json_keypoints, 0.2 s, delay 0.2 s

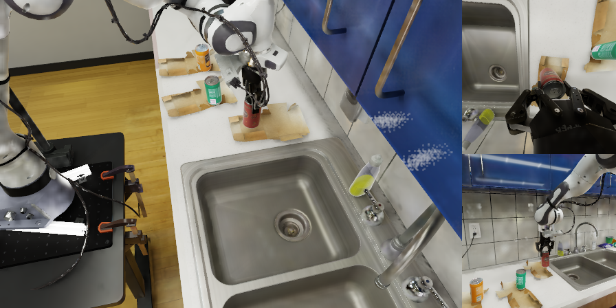R 640 138 142, 2 1 -100, -6 100 1, 58. Camera 407 -573 789, 14 62 -77, 97 -22 0
{"arm": {"points": [637.6, 137.2, 262.0, 642.3, 99.6, 141.7, 637.4, 177.3, 142.4]}}

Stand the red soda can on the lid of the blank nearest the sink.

{"arm": {"points": [646.9, 158.2, 260.1, 646.6, 138.9, 140.2, 647.0, 176.8, 140.1]}}
